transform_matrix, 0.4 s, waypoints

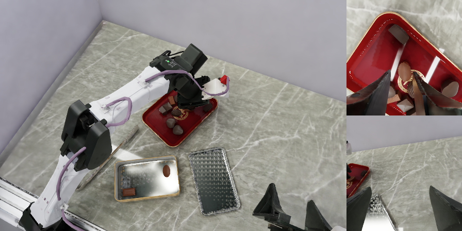R 308 -219 232, 100 5 0, 5 -98 -18, 89. L 517 83 56, 21 -47 -86, -94 -33 -5, 36. Camera 167 -7 773, 36 17 -92, 41 -91 -1
right matrix: 0.010 0.046 0.999 0.308 -0.177 -0.983 0.047 -0.219 0.984 -0.178 -0.002 0.232; gripper: 0.089
left matrix: 0.259 -0.943 0.211 0.517 -0.820 -0.330 -0.468 0.083 0.510 -0.052 -0.858 0.056; gripper: 0.036

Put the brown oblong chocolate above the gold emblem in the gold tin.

left matrix: 0.302 -0.944 0.135 0.510 -0.836 -0.330 -0.439 0.087 0.458 0.020 -0.889 0.009; gripper: 0.037
